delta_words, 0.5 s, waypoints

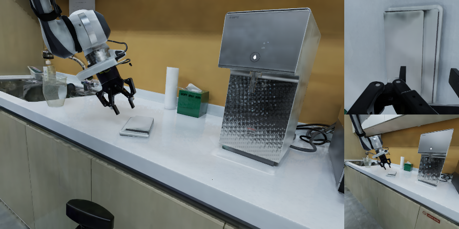R -151 200 737, 48 87 -3, -87 48 6, 56. Camera 268, 3 27 96, 100 -9 0

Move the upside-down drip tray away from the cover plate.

R right 34 up 17 near 4 tipaway 1 ccw 1 tipleft 21 open 19
